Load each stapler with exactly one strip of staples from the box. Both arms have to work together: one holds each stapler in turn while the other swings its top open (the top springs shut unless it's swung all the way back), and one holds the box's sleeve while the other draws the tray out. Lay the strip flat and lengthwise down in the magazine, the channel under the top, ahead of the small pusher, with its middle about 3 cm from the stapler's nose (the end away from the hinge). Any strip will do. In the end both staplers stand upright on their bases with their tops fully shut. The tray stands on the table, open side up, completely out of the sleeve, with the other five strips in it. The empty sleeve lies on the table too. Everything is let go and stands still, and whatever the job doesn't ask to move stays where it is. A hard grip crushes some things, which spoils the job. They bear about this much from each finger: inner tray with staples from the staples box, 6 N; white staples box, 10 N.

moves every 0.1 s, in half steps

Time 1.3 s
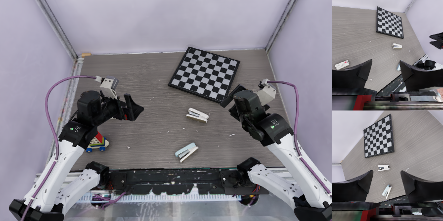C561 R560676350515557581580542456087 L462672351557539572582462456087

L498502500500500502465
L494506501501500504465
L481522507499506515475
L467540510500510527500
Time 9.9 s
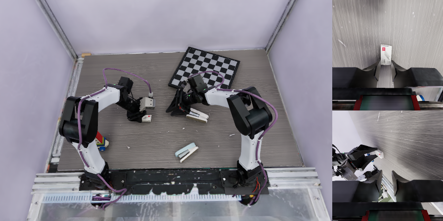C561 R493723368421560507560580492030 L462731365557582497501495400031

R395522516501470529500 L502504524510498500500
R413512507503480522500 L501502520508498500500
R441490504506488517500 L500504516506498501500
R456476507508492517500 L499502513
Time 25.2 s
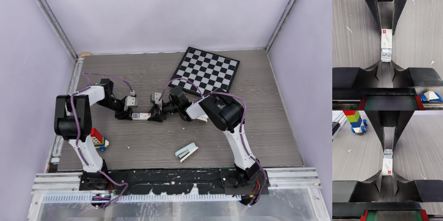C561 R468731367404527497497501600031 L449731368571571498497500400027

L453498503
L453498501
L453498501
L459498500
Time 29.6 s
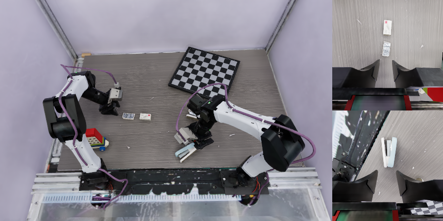C561 R524718324463587468443506582058 L436717369570571497496500400039

R485514506508492508500
R480506511509494510500
R479502514509496512500
R478502512509496512500
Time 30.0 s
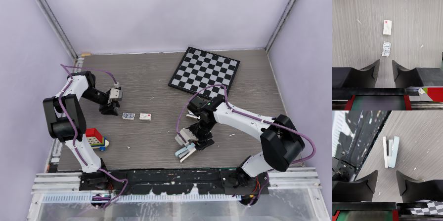C561 R525719324464588468442506581058 L436717369570571497496500400039

R478502512509496510500
R478502512509496510500
R482500509507496511500
R485500506506498507500
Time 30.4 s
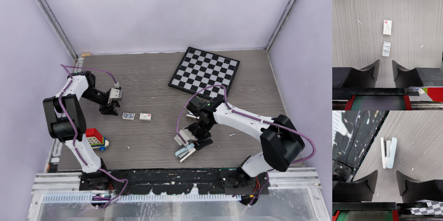C561 R523720325463588469441503581058 L436717369570571497496500400039

R490498502503498505500
R494496501
R498496500
hold
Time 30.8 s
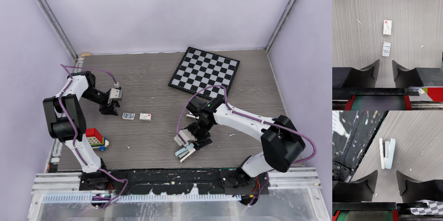C561 R522720325461587471440500580058 L436717369570571497496500400039

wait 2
R499502496
R495506497
R488520495499498502500
R485532489
R482544486498496500500
R481550488
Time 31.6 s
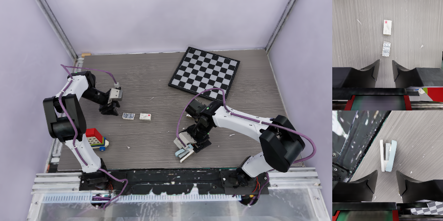C561 R521723324461587470438499578058 L436717369570571496496499400039

R483552490
R487550491496500499500
R490538494
R491528498
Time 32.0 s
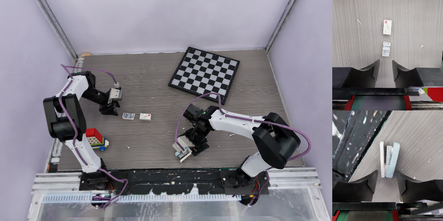C561 R520729323462587469437499577058 L436717369570571496496499400039

R493518498
R495514495
R499512494495502497500
R501512494495504495500
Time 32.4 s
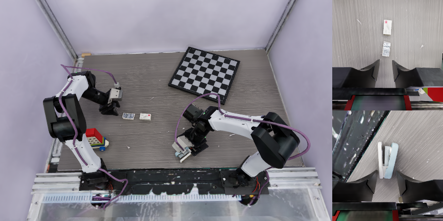C561 R519729323461587470437498577058 L436717369570571496496499400039

R501512494495504495500
R501512494495504495500
R501510494495502497500
R501506496
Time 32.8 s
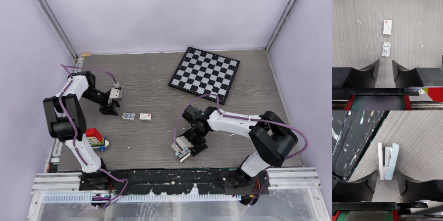C561 R519731323462587469437500578058 L436717369570571497496499400039

hold
hold
R500500498500500500473
R500500500500500500473
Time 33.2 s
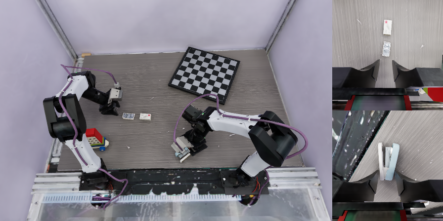C561 R519731322462587469438501578045 L436717369570571497496499400039

R500500500500500500481
R502500500500500500493
R502500500500500500493
R500500500500500500493
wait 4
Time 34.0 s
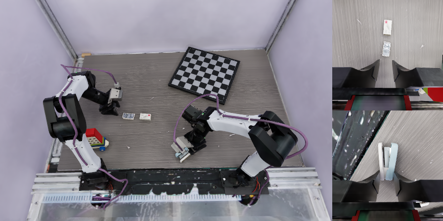C561 R519731322462587469438501578039 L436717369570571497496499400039

R495488505 L504492499500500500513
R488474509503500503490 L506486499498498500513
R485450516509502504490 L524466488490482500509
R483428525516502506490 L540446478480466501500
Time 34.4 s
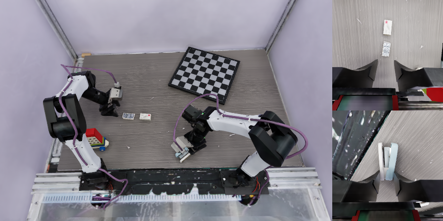C561 R518730322462587469438501578039 L436716369570571497499497400051

R492418543537512509490 L578434474484448496500
R506418558558522510490 L611428475493436489500
R510428572573532519490 L633438463491432473500
R507444579579538528490 L642442465488430460500
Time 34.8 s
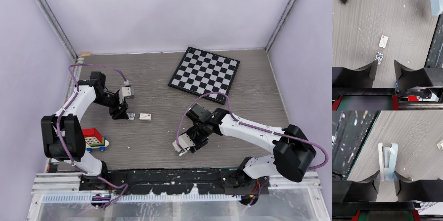C561 R519720326453588491444479580039 L452709360570570510522491403051

R502456584578542534490 L637452464480436443500
R493452588578544542490 L637454462473444433500
R491446587571542544490 L633450463469458423500
R490438583565540548490 L631442463468468419500
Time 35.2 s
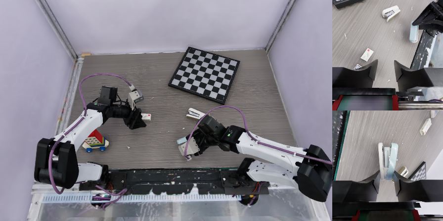C561 R522720332443579524461449577039 L470708350582554520541469414051

R491444572551534539490 L628436460467482417500
R494454559539526532490 L625434457469492417500
R494456549529520524490 L618450454472500427500
R492458543523516519490 L612468452472504435500
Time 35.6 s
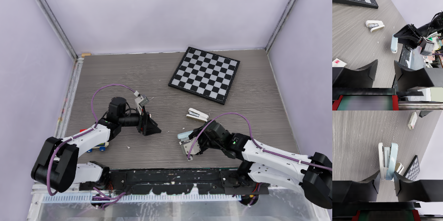C561 R523719335438570537473437573039 L487708341594531516532440427051

R492456541520514516490 L597498458477506456500
R491458537520512514490 L582514465483506471500
R494460534517512512490 L557498488497502480500
R496462532517510510490 L534484506507498486500
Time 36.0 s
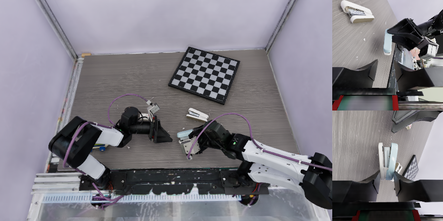C561 R522718336438568539475435572039 L498715333597525506523426436051

R496464532515512511490 L518472514512494489500
R495466528515508511490 L511472512512494491500
R495472522512506507490 L509476510510496491500
R495480514508504506490 L509478510512496491500
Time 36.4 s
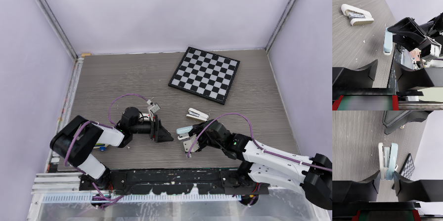C561 R521715339436563545479430569039 L499714334597523507522426436051

R498490509 L509478510512496491500
R499496504 L506480509511498493500
L505484505509498494500
L503490503505498497500
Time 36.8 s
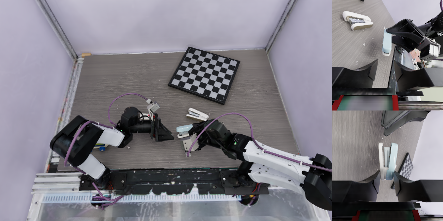C561 R521714340436561546481429568039 L499712335598520509521428434051

L502492501
hold
hold
hold
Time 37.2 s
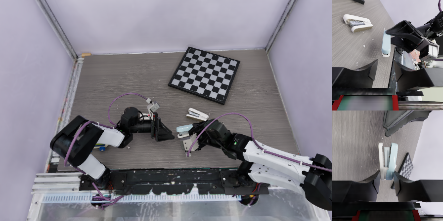C561 R521714340436561546481429568039 L500712335598519510521429433051

hold
hold
hold
hold
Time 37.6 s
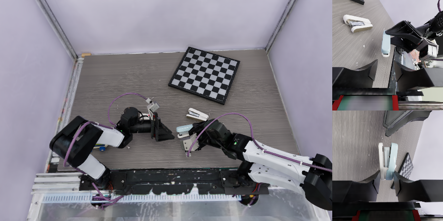C561 R521714340436561546481429568039 L500711335598519510521429433051

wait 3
L502504500
L506504501
L517506502500502500500
L528508505500502498500
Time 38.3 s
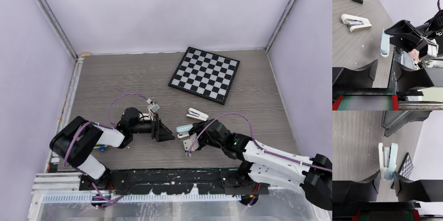C561 R521714340436561546481429568039 L500712334598519509520429433051

L537510509
L543508516503502495500
L545498522504500493500
L543492522506498492500
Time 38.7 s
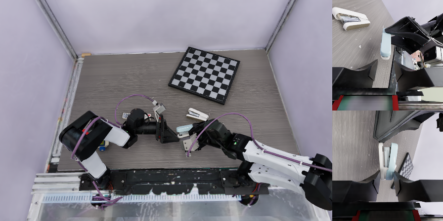C561 R521714340436562546481429568039 L505715334598520506519427434051

L534490520507498494500
L525490518507498494500
L517490520505498495500
L513494517
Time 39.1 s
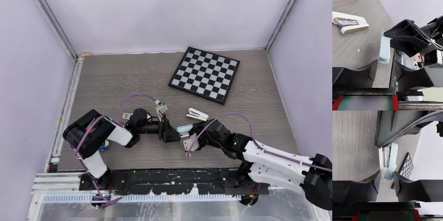C561 R521714340436562546481429568039 L508714334598519506518428433051

L510494516
L510494514
L510494514
L509496512
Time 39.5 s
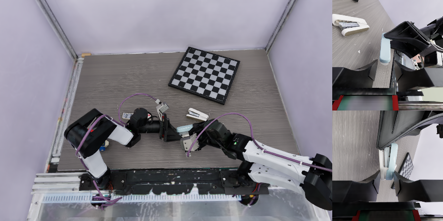C561 R521714340436562546481429568039 L509714335598518507518428433051

L504496509
L503498503
hold
R500498500500500500504
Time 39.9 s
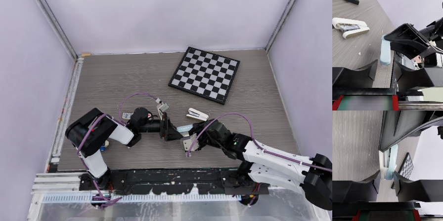C561 R521714340436562546481429568039 L509713336598517507517429432051

R500498500500500500490 L500502500500500502464
R500498500500500500493 L500502500500500502464
R500498500500500500493 L500502500500500502473
R498498500500500500494 L500500498498500500486
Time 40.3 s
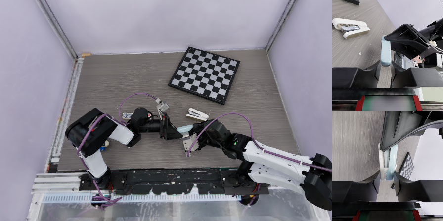C561 R522714340437562546481430568038 L509713336598517508518429432029

L500500498498500500486
L500500498498500500486
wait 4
R502504501502500500524
R505512503502500501524
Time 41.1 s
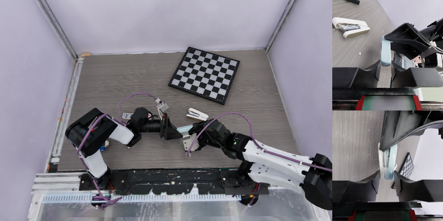C561 R522714340437562546481430568042 L509714336598517508518429432029

R501496506503500503519
R499480506505500505500 L500496500
R508470482501498504500 L500494502
R515456459497494505500 L500494502
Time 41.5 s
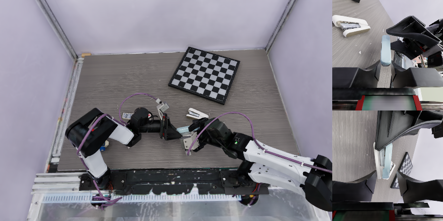C561 R522711340436560548483428568062 L509714336598518507518428433029

R531456424470488503500 L500494502
R543462399443484502500
R516464432429482511500 L498500500504502501490
R496480468418484518500 L498504500506502501490
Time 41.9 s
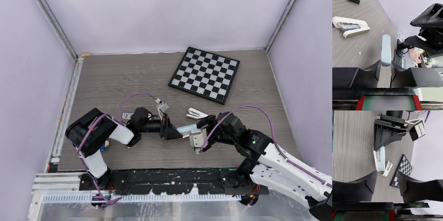C561 R525696335428558538488436576062 L509714336598518508518428433029

R477516499415488523488 L497510505517506504490
R465536509415488529488 L496518507530508505490
R468550496420490536492 L495528512551516508490
R474550488426494541500 L493534514569520512490
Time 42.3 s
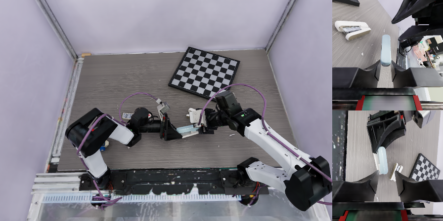C561 R523703341423562515494470595050 L509715337598519507517438423029

R473548484436498543500 L493540514578524514490
R471560482439502538500 L493546512582526517490
R463566476457500525500 L494548508580526515490
R458564473471498515500 L495550505578526516490
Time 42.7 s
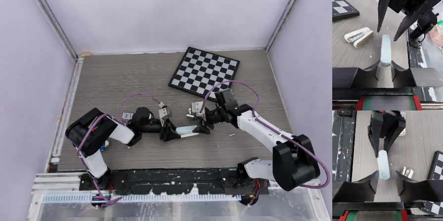C561 R520711343416553504501494600050 L508720339597523505512471405029

R468544469484496510500 L499552502567524514490
R477532465487494505500 L500556500557520513490
R489526464486494503500 L498558500537514509490
R497524464486494501500 L496556501522508507490
